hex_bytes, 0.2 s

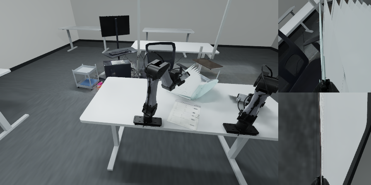R 886 641 863, 44 47 77, 25 -88 40, 1. L 364 515 1028, 59 7 80, 60 63 -49, 2. Camera 715, 0 55 83, 100 0 0

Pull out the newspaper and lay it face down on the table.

8098007FF800800800FFF800800800800800800FEF
